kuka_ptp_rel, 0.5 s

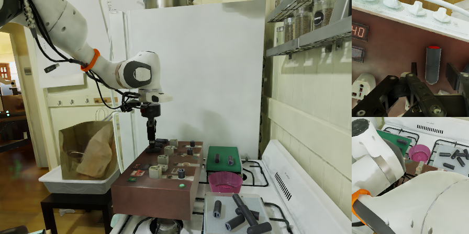R joints 2 3 23 -121 -2 122 44, 494 233 153, -2 -1 -100, 33 95 -1, 44. Camera 278 -530 420, 38 90 -20, 92 -39 -4

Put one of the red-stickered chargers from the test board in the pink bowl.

PTP_REL {A1 0.20, A2 0.67, A3 -0.13, A4 -0.59, A5 -0.44, A6 1.20, A7 0.48}
GRIP(3.7)
